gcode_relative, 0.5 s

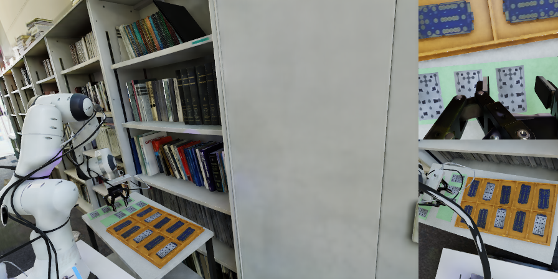R 408 241 24, -4 -22 -97, -96 29 -2, 60. Camera -245 -837 643, 81 53 -25, 52 -84 -12

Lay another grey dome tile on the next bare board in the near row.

G91 G1 X1.2 Y6.2 Z-14.5 A0.3 B0.2 C1.9 S59.2
